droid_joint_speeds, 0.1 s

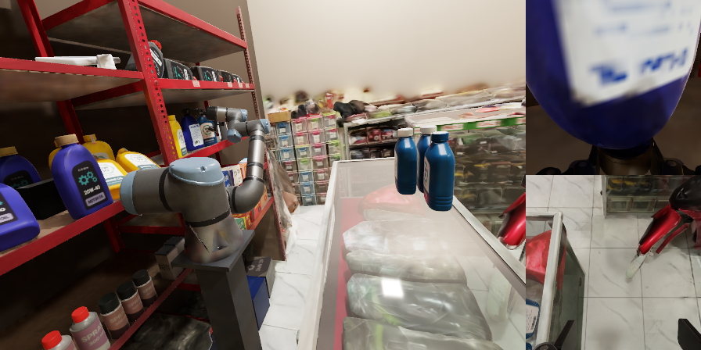R joints -72 -54 -113 -76 81 15, 381 -453 255, 47 -2 -88, 1 -100 2, 88. L joints 96 27 -68 -93 21 137, 629 847 217, -36 90 26, -93 -37 0, 44. Camera -464 40 178, 89 36 -27, 32 -93 -16

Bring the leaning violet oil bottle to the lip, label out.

[0.00, 0.00, 0.00, 0.00, 0.00, 0.00, 0.00, -0.01, 0.03, -0.07, 0.10, -0.02, -0.06, 0.95]
